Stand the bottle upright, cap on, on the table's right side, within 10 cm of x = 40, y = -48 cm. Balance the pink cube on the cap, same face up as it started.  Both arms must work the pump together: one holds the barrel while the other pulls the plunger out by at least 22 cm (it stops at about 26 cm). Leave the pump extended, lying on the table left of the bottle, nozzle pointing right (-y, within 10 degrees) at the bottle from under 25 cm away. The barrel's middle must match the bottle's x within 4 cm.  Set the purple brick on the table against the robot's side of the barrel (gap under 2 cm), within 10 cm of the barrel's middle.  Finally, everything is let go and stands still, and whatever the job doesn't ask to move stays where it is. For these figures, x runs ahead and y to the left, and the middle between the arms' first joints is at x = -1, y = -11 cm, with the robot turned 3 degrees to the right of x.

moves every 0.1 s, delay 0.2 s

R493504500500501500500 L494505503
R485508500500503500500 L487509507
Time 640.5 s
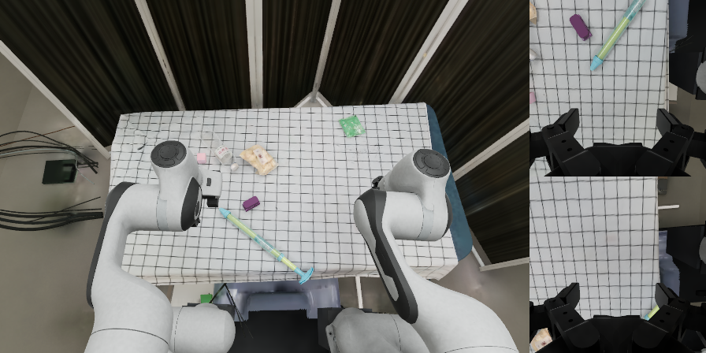C567 R579721317498600501493501400085e574636198 L452722320499600499497499400085e450636203

R475513500500505500495 L478516512
R471515501500505500495 L475518515
R470516501500505500495 L474519515
R470516501500506500500 L474518515
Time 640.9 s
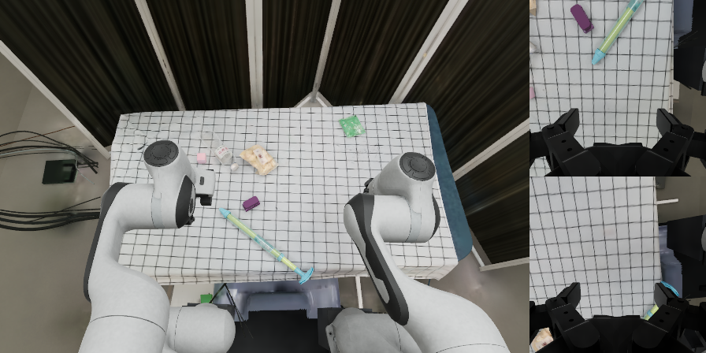C567 R572724317498600501488501401082e574636198 L446726323499600500497500400085e451634207

R470516501500506500495 L474518515
R469516501500506500500 L474518515
R469516501500506500495 L474519515500500499500
R470516501500505500500 L474518515
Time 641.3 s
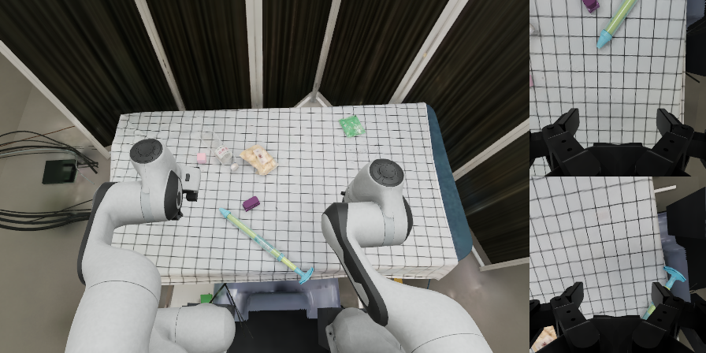C567 R560731316499600501479501402076e573635200 L435734329499600500497500400085e450631217

R470516501500505500495 L473518515
R470516501499506500500 L474518515
R470516501499506500495 L478515513
R470515501500506500500 L482513511
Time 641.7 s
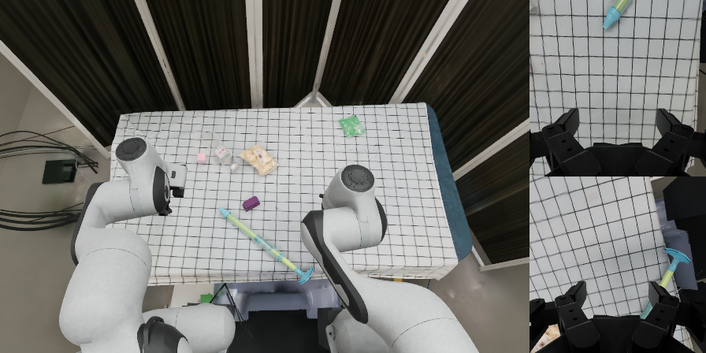C567 R547738316499600501471501404070e572633205 L424741334500600500498500400085e448628228

R469515501500506500495 L491506506
R469516500500506500500 L497502502
R469516502500505500495
R470515502500505500500
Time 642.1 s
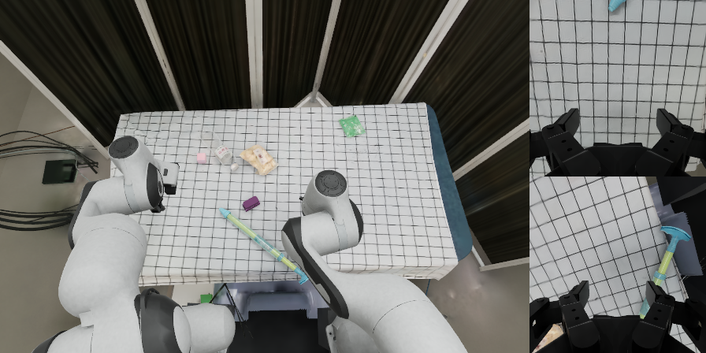C567 R535744315499600501463501407064e570631212 L418746337500600500498500400085e446628236

R469515501499506500500
R469515501499506500500
R469516501500506500500
R471516502500506500500
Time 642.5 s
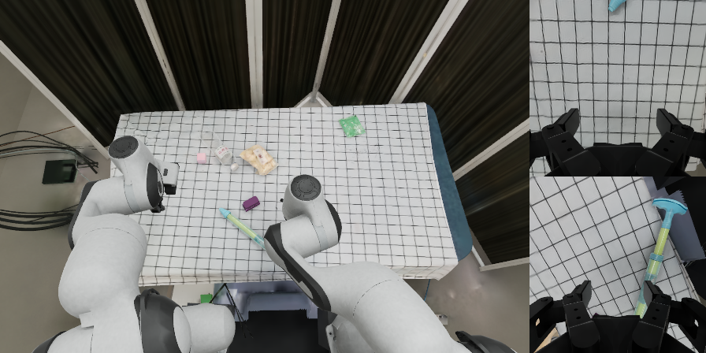C567 R522750315500600501455500411060e567629221 L418746337500600500497500400085e446628236

R471516501500505500500
R471516502499505500500
R471516502500506499500
R471515502500506499500
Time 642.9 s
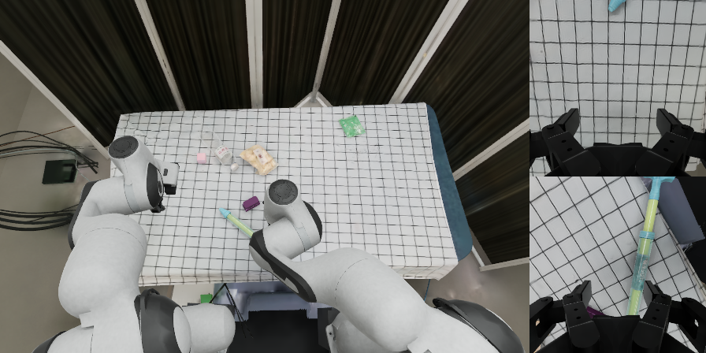C567 R509757314499600500448500415060e563629232 L418746337500600500497500400085e446628236

R471516502500505500500
R474517502500505500500
R485512503500503500500
R491512502
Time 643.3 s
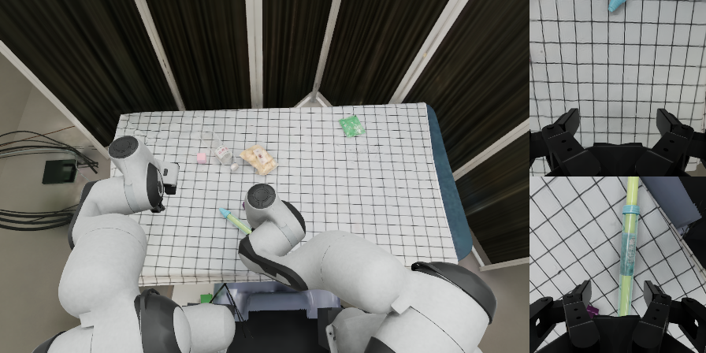C567 R497764314500600500441500420060e561630245 L418746337500600500497500400085e446628236

R494513501500502500500
R491516500
R492513501
R497505502
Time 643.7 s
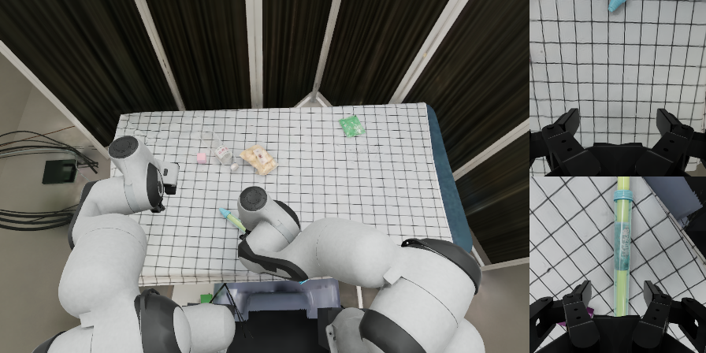C567 R493769314499600500438499421060e561631254 L418746337500600500497500400085e446628236

R498505501
R499507500
R499509500
R499509501
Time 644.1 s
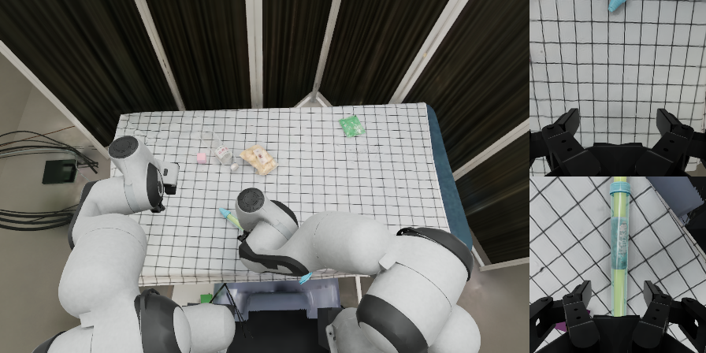C567 R492772314500600500438500421060e560633259 L418746337500600500497500400085e446628236

R499508501
R498507500
R499504501
hold
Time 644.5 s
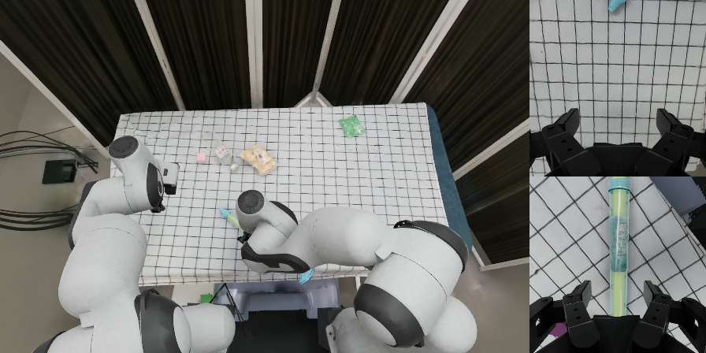C567 R491775314499600500438499421060e560634263 L418746337500600500497500400085e446628236

hold
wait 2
R500506500
R501511499
R500518499
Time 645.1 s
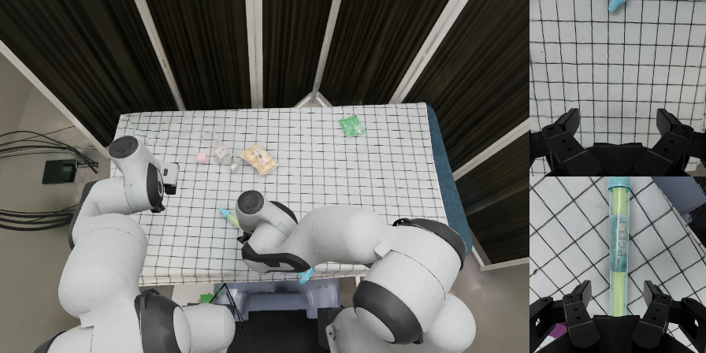C567 R491776314500600500438500421060e560635264 L418746337500600500497500400085e446628236

R500520499
R500521500
R500519501
R500516501
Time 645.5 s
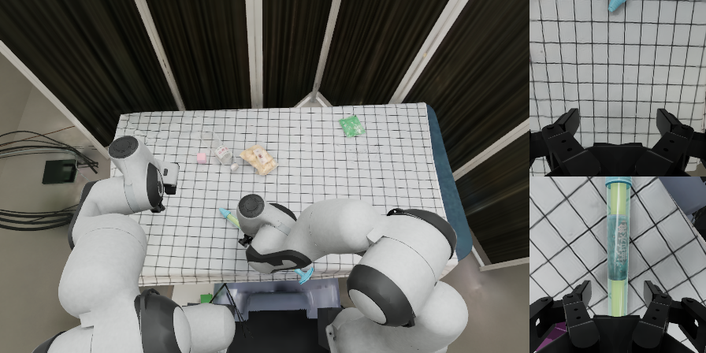C567 R492783314500600499438499421060e559638270 L418746337500600500497500400085e446628236

R499515501
R499508501500500500460
R499502501500500500460e495501499
R500498501501500500460e497498495
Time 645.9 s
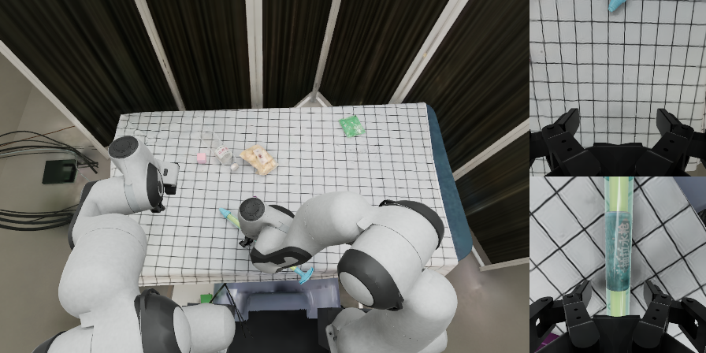C567 R492790314500600499438499421058e557641275 L418746337500600500497500400085e446628236

R499498499500500500460
R500499499500501500463
R501499500500501500472
R500499500500500500474
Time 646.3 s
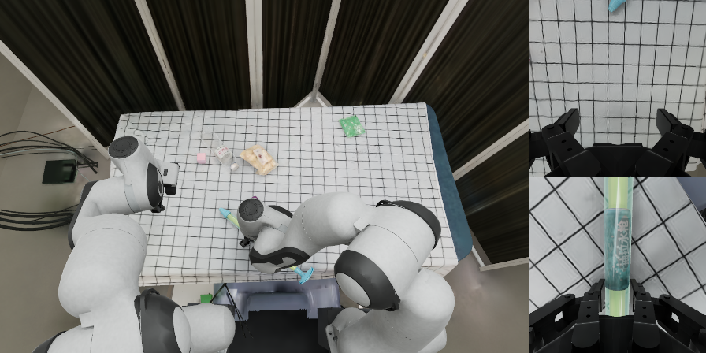C567 R491790314500600500438500422027e555641275 L418746337500600500497500400085e446628236

R500499499500500500474
R500499500500500500474
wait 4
R500493500
R500486500
R501471500
R501462499
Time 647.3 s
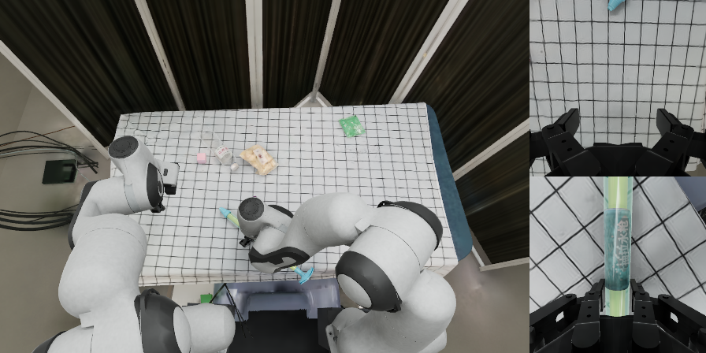C567 R491789314500600500438499422026e556640273 L418746337500600500497500400085e446628236

R501457499
R500458498
R500470498
R501478500
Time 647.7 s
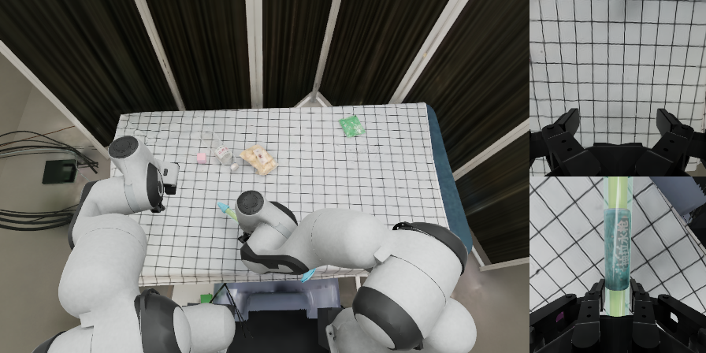C567 R491773314500600500438500422026e560633260 L418746337500600500497500400085e446628236

R501492501
R501498501
hold
hold
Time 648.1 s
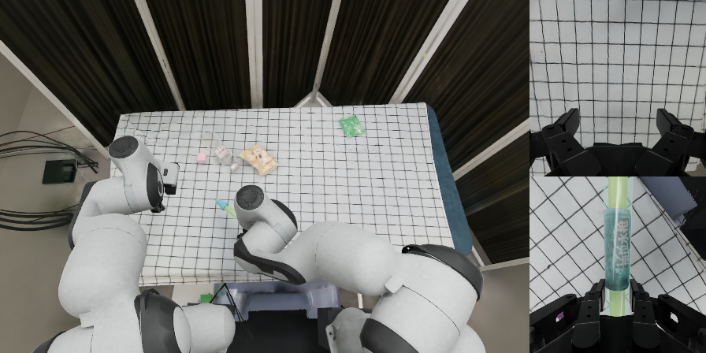C567 R492765314500600500438500422026e560631251 L418746337500600500497500400085e446628236

hold
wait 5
R500500500500489500490
R500500500500478500490
R500500501500469500490
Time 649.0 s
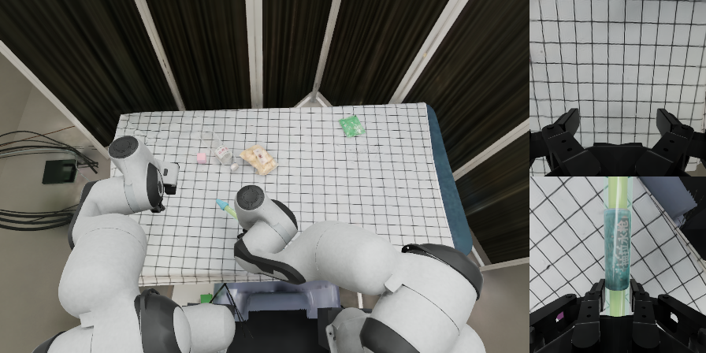C567 R492765314500600500441500420026e560631251 L418746337500600500497500400085e446628236

R500500501500462500490
R500500501500460500490
R501500500500460500490
R501500500500460500490
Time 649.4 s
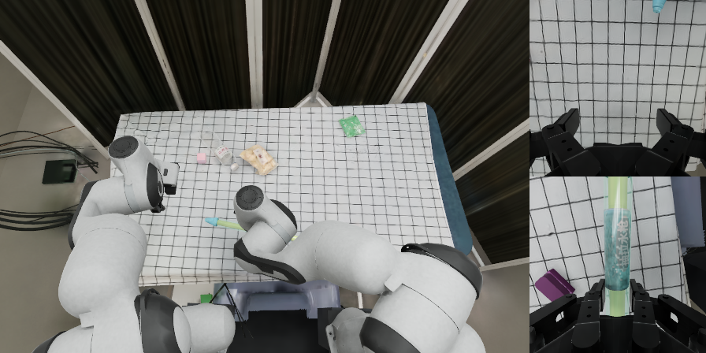C567 R491765314500600500487500401026e560631251 L418746337500600500497500400085e446628236

R501500500500460500490
R501500500500460500490
R501500501500460500490
R501500501500460500490
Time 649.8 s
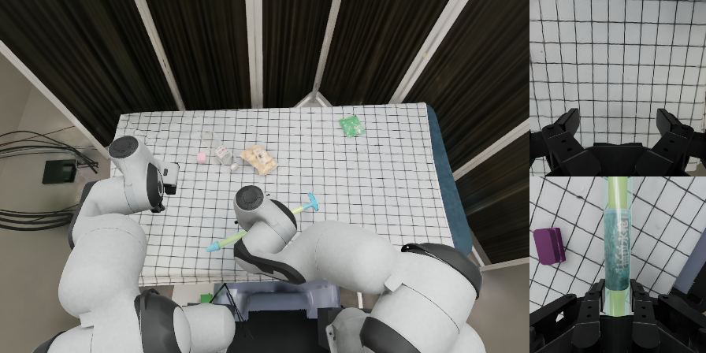C567 R491765314500600500548500412026e560631251 L418746337500600500497500400085e446628236

R501500500500460500490
R501500500500460500490
R501500500500461500490
R501500501500461500490
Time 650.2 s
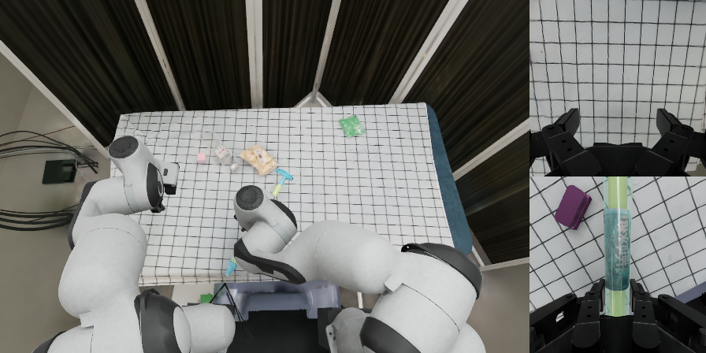C567 R491765314500600500591500458026e560631251 L418746337500600500497500400085e446628236

R501500500500460500490
R501500500500460500490
R501500500500460500490
R501500500500463500490
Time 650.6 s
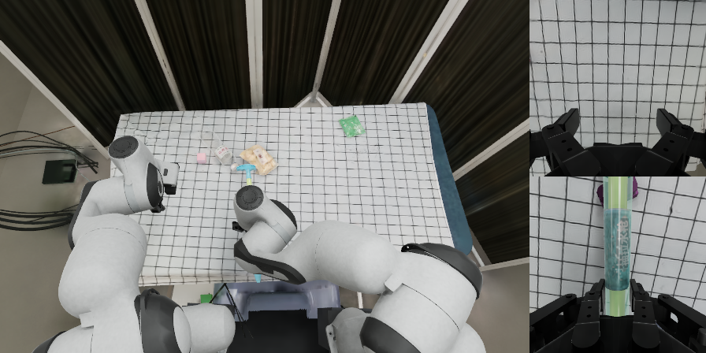C567 R491765314500600500598500518026e560631251 L418746337500600500497500400085e446628236

R501500500500467500490
R507501503500478500490
R514501506500488500490
R522501510500487500490
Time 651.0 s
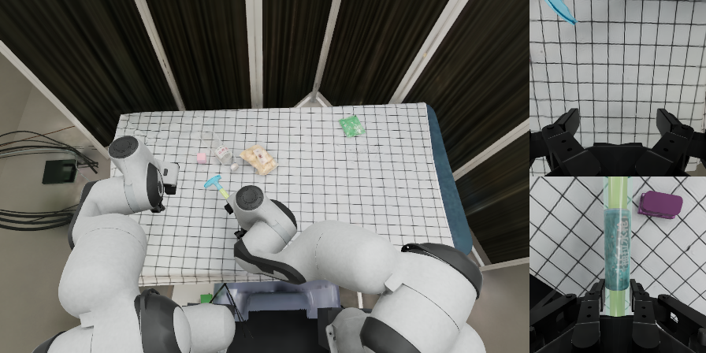C567 R492765314500600500576500565026e561631251 L418746337500600500497500400085e446628236

R525501511500484500490
R526501511500483500490 L507503499500500498500
R526501511500482500490 L514506498500500497500
R526501511500482500490 L523510496500500495490
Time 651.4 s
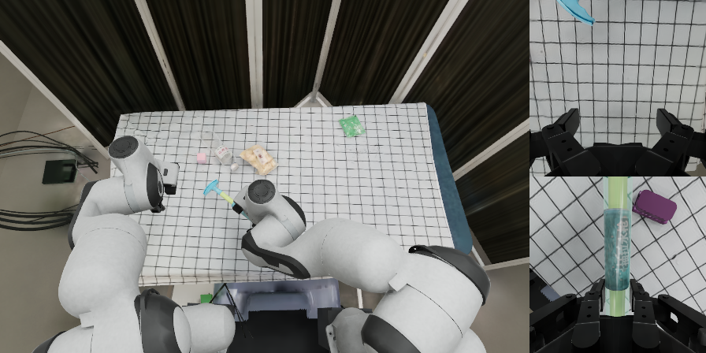C567 R500766319500600500559500581026e562630251 L418746337500600500497500400085e446628236

R526501511500482500490 L528512495500499495490
R526501511500482501490 L530513494500499494487
R527501511500482501490 L529512494500499494494
R526502511500483500490 L528512495500499494489
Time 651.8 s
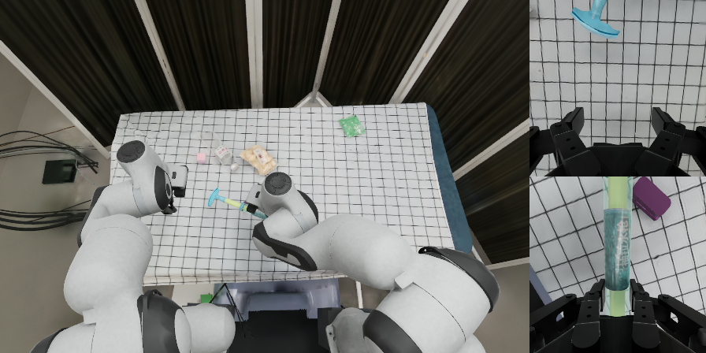C567 R511767324500600500534500594026e563630251 L428750336507600499498500400074e446628236

R525504511500483500490 L528512495500500494493
R520510509501485500490 L530513495500500494489
R518515508501489500490 L529513495500499494494
R510521504500493500490 L529512495500499494490
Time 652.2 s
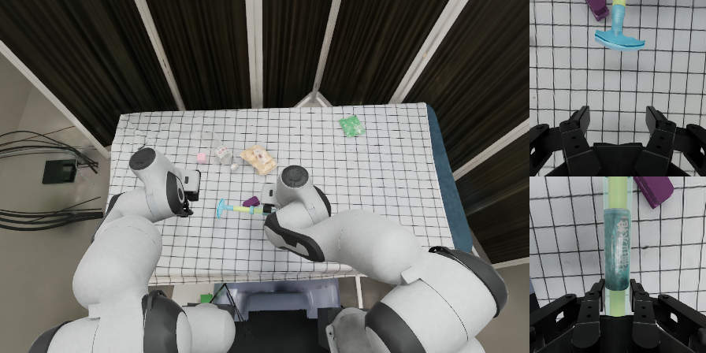C567 R521768329500600500509500600026e565630252 L440755334516599499499499400062e447628237

R506522503500496500490 L529512495500499494494
R502524502 L529513495501499494495
R501524501 L529513495501500494500
R500524501 L528515495500500494500
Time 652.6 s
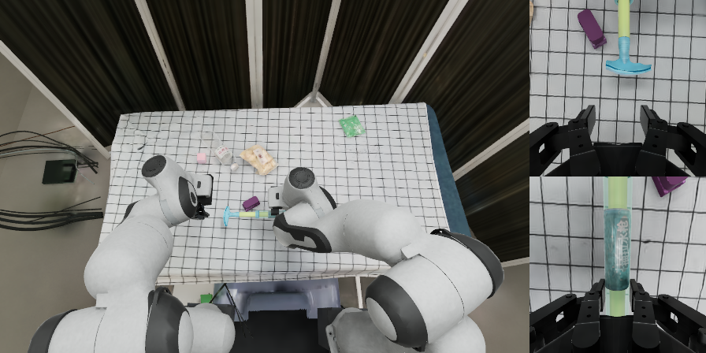C567 R525777331500600500499500600026e567632261 L453760332525597500500500400050e447628240

R500522501 L525514496500499495500
R500513502 L515510498
R500508501 L510510498500500498500
R500506501 L509510499
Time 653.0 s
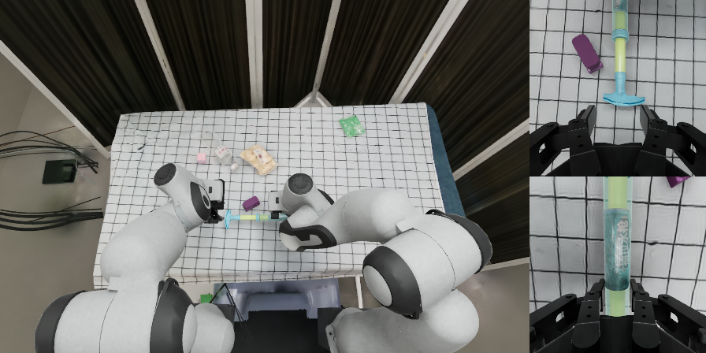C567 R525786331500600500499500600026e569636271 L463766331532595500501500400050e448628245

R500508500 L510513500
R500508501 L509511500501500499500
R501504501 L505505500
L502504500
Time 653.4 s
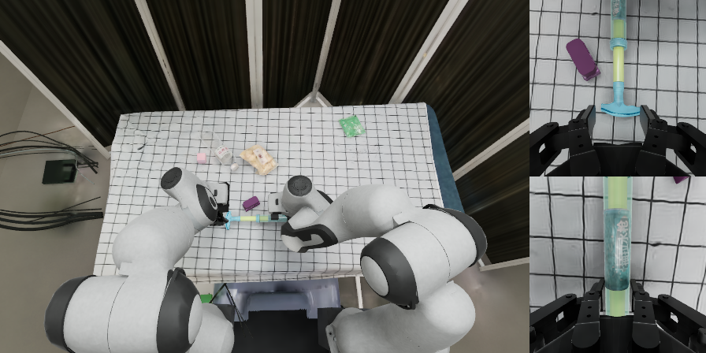C567 R525789331500600500499500600026e569638274 L467771330533594500501500400050e449628249

L502505500
L504507500
L504507500
L504506500
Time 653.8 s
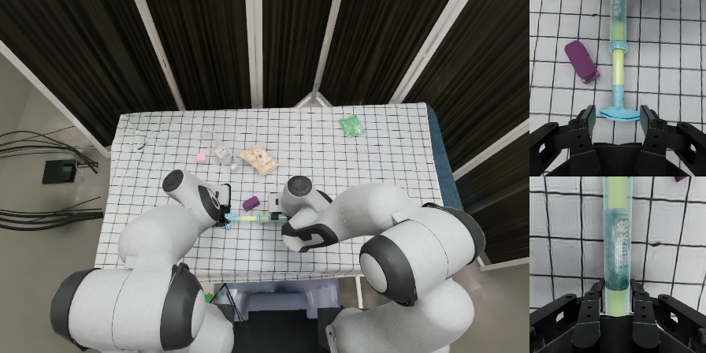C567 R525790331500600500499500600026e568638275 L468773330534594501501500400050e450629252

L503504500
L502502500
hold
hold
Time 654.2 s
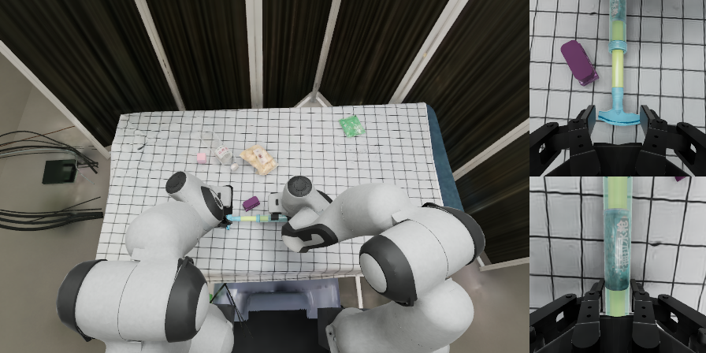C567 R525790331500600500499500600026e568638275 L469775330534594501501500400050e451629254

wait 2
L503505500
L505510501
L507517501
L508520502
L509519501
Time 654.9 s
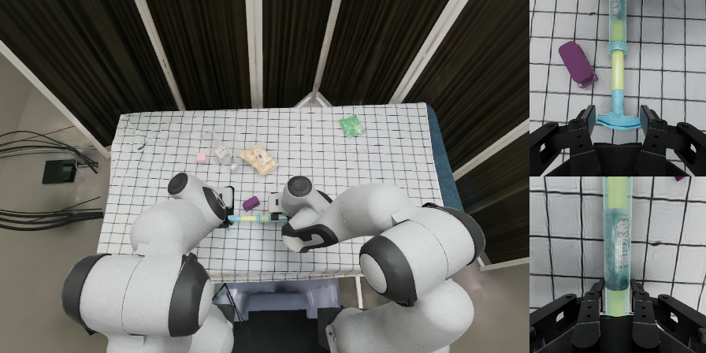C567 R525790331500600500499500600026e568638275 L471778330534594501501500400050e453630257

L508519501
L506516501
L505515501
L503508501500500500460
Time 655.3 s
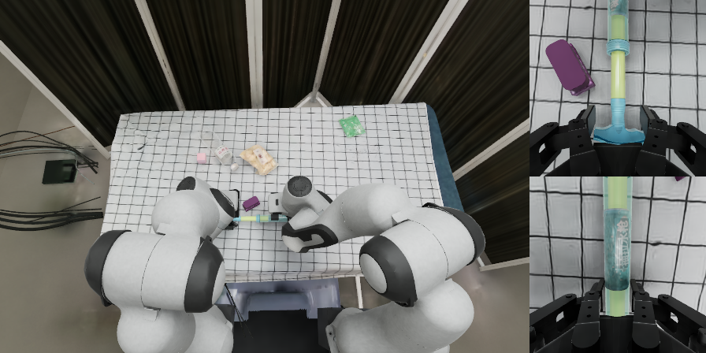C567 R525790331500600500499500600026e568638275 L474786330534594501501500400050e457633266

L501502501500500500460
L499499501500500500460
L499499500500500500462
L499499499500500500471
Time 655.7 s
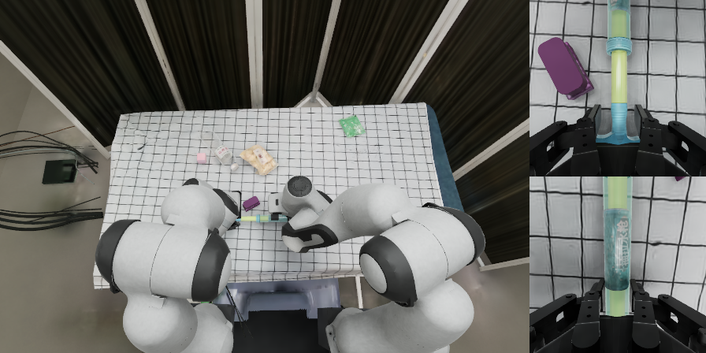C567 R525790331500600500499500600026e568638275 L475789331534594501501500400034e459634270

L499499499500500500480
L499499500500500500484
L500500500500500500484
L500500500500500500484
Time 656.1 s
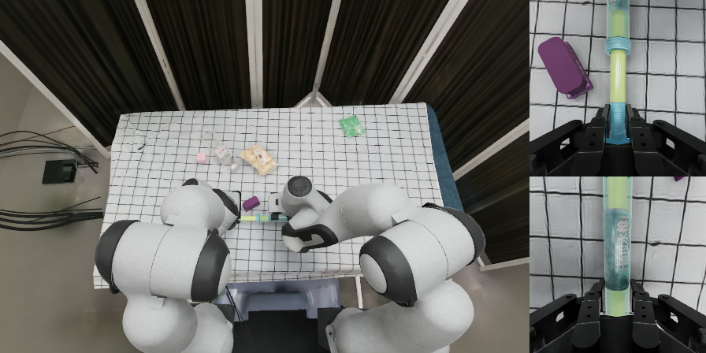C567 R525790331500600500499500600026e568638275 L475789330534594501501500400016e459634270

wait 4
L491500501
L482500501
L470500501
L466500501
L465499502
L466499502
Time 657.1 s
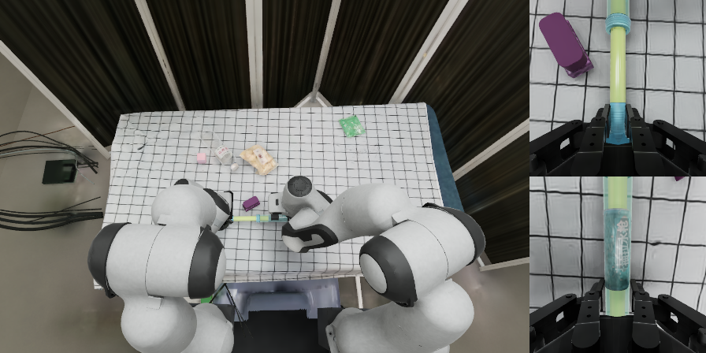C567 R525790331500600500499500600026e568638275 L466789330534594501501500400016e456634270

L466499502
L466500502
L466500502
L466501503
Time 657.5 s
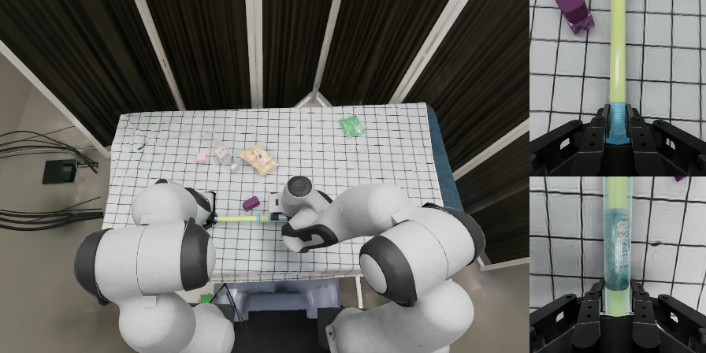C567 R525790331500600500499500600026e568638275 L452788330534594501501500400016e451634270

L466501503
L466500503
L465500502
L467500502
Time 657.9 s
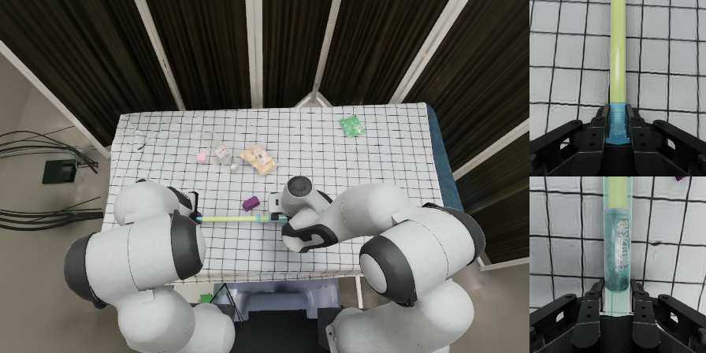C567 R525790331500600500499500600026e568638275 L437788330534594501501500400016e447634271

L480501502
L485501502
L486501502
L481501502
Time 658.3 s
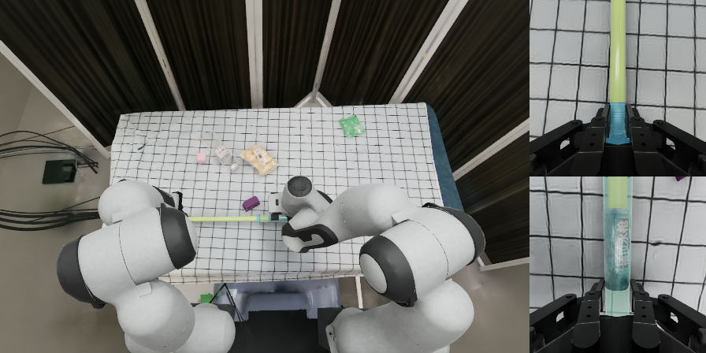C567 R525790331500600500499500600026e568638275 L426788330534594501501500400016e444635273

L483501502
L493501502
L495501501
L493501501
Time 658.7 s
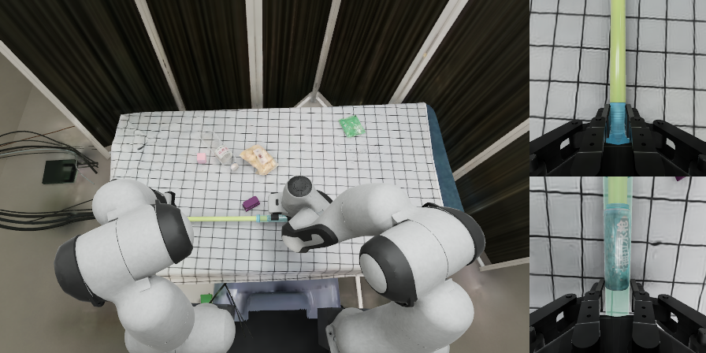C567 R525790331500600500499500600026e568638275 L419788330534594501501500400016e442636274

L491501501
L491501501
L493501501
L493501501
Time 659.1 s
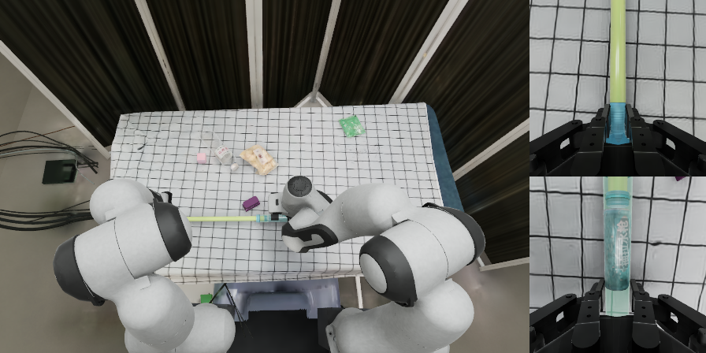C567 R525790331500600500499500600026e568638275 L417788330534594501501500400016e441637275

L495501501
L498501501
hold
hold
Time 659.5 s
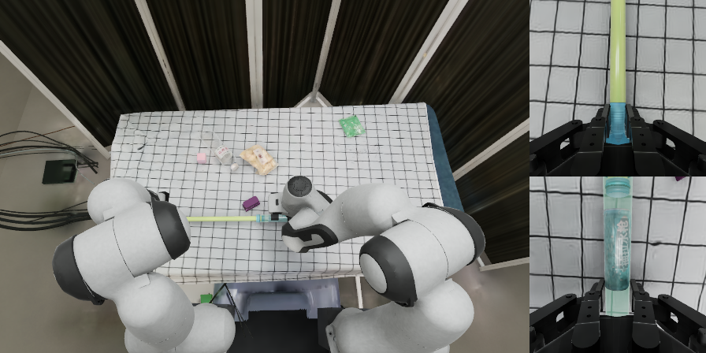C567 R525790331500600500499500600026e568638275 L415788330534594501501500400016e441637275

hold
hold
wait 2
R499499501500500500516 L500501501500500500516
R499499501500500500516 L500501501500500500516
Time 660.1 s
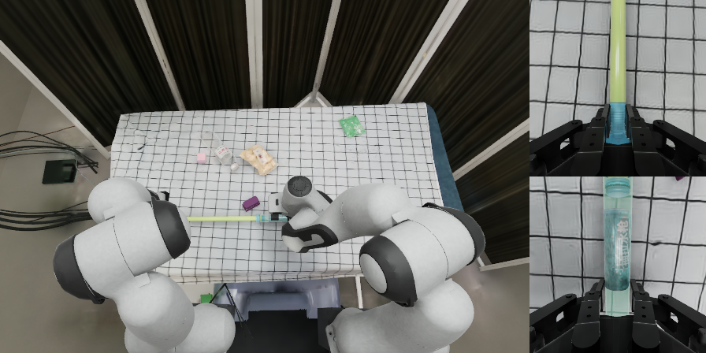C567 R525790331500600500499500600026e568638275 L415788330534594501501500400016e441637275

R499500500500500500516 L500500500500500500516
R500500499500501500509 L500500499500500500509
hold
hold
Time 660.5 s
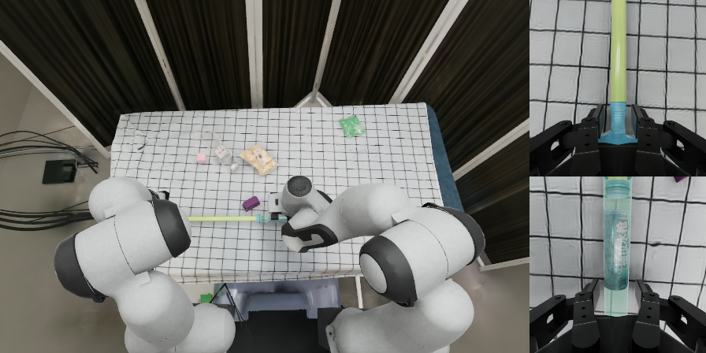C567 R525790331500600500499500600042e568638275 L414789330534594500501500400032e441637276

hold
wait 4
R500492500 L497492500
R500483500 L495485500
R500467500 L490470499
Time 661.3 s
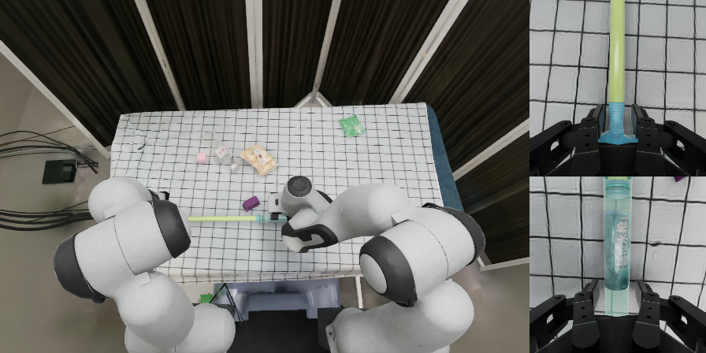C567 R525789331500600500499500600042e568638273 L414788330534594501501500400032e441637275

R500457499 L486461499
R492460502499506500506 L485456497499500502507
R485468504499512500506 L486457495499500503507
R479483508499515501511 L490464493499500505514
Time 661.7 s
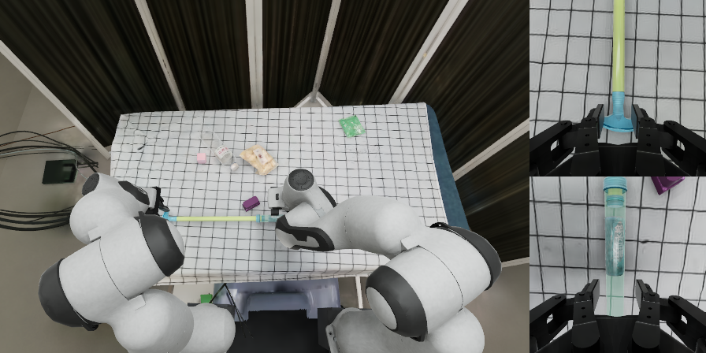C567 R525776332500600501501499600043e568633262 L410775330534594501501501400033e440633264

R479490509499516500508 L491469492499500506509
R477497509499517500513 L492471491499500507519
R475499510499518500509 L492470490499500508512
R476500512500518500513 L492469490499500508522
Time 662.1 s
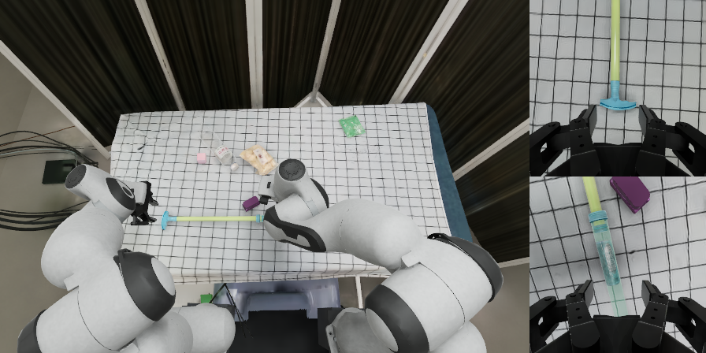C567 R516768334500600500525500597057e566631258 L405760328527596501501501400049e440629247

R478499512500517499508 L492470489499499508514
R476500511500518499513 L492470490499499508525
R476500511499518499508 L492470490499500509516
R477500512500518500510 L492470490499500509510
